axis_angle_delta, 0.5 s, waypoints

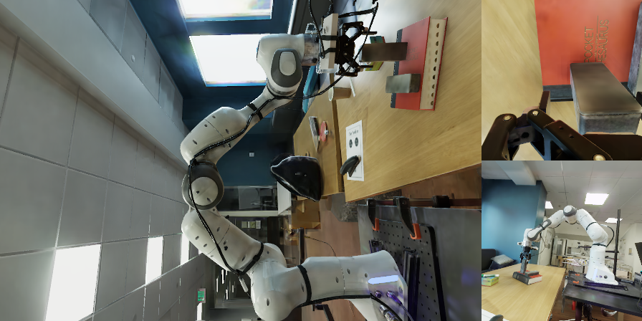R 657 -66 139, -1 4 -100, -91 41 2, 88. Camera 208 -823 499, 16 99 5, 0 5 -100

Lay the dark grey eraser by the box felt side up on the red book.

position: -0.6 0.3 0.6; rotation: 0.90 -0.44 0.06 26.5; gripper: 8.8
